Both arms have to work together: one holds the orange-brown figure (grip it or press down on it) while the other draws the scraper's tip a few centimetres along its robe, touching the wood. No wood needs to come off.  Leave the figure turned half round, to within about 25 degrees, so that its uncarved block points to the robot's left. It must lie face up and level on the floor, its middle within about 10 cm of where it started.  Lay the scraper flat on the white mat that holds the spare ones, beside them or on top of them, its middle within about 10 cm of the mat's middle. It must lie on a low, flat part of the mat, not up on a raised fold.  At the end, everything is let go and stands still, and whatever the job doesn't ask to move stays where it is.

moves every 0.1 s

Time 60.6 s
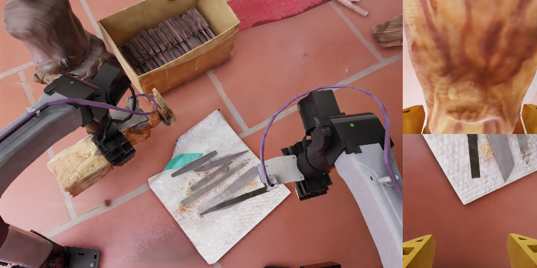C568 R554664289494600497476502597057 L450678312501600501563500422079

L496527508
L495524503
L493527499497501502490
L493526499497501502490
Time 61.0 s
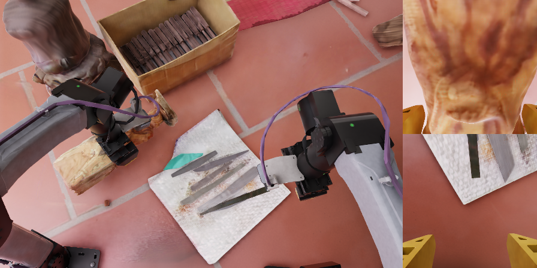C568 R554664289494600497476502597057 L451683314502600502562501422079

L493523499497501502490
L493522499497501502490
L493520499498501502490
L492517499498501502490
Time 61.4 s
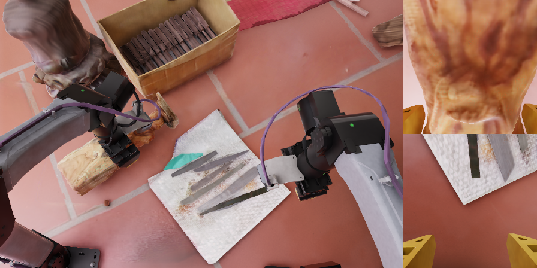C568 R554664289494600497476502597057 L451687314502600502562501421079

L492516498497501502490
L492516498497501503490
L492517497497501503490
L491518496496501503490
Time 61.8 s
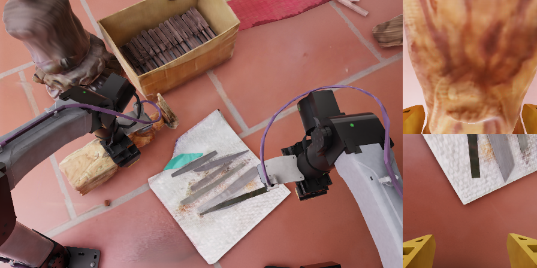C568 R554664289494600497476502597057 L451689315502600503562501421079

L491517496496500503490
L492517496497500503490
L492515496497500502490
L491513496497500503490
